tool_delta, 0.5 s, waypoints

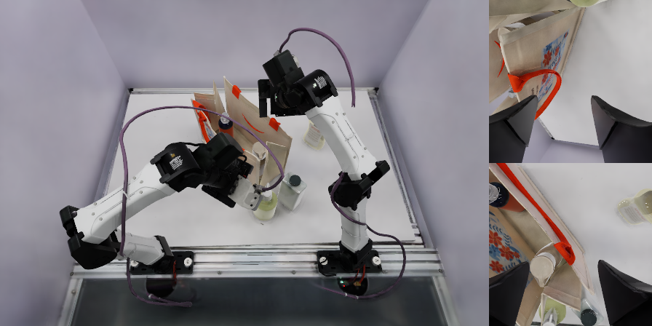R 102 642 547, -7 76 65, 100 2 9, 79. L -43 684 351, 43 86 28, -44 47 -77, 63. Camera 961, 0 87 50, 100 0 0

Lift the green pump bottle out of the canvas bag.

R510611547531486458505 L566497584457501588501
